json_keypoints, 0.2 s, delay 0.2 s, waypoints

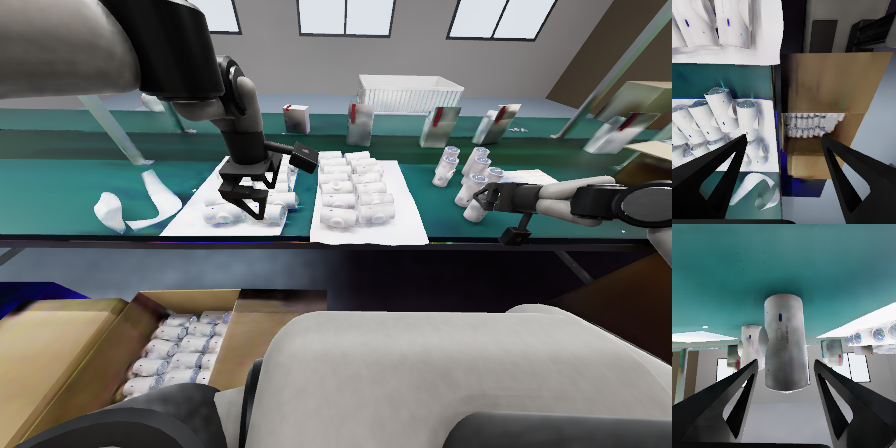R 465 -355 82, 81 2 -59, 1 100 5, 67. L 355 200 153, 3 1 -100, -100 1 -3, 89. Base. Camera 62 61 390, 69 -1 -72, 0 -100 2
{"right": {"points": [367.6, -357.7, 152.6, 464.5, -398.1, 80.0, 465.1, -311.4, 84.5]}, "left": {"points": [351.0, 198.1, 273.4, 300.0, 200.1, 151.9, 409.1, 199.5, 155.1]}, "base": [0.0, 0.0, 0.000]}

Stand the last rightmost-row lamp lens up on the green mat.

{"right": {"points": [327.3, -353.1, 196.7, 423.6, -395.0, 123.8, 424.9, -307.1, 128.2]}, "left": {"points": [351.0, 198.9, 273.0, 299.9, 200.0, 151.5, 409.0, 199.5, 154.7]}, "base": [0.0, 0.0, 0.001]}
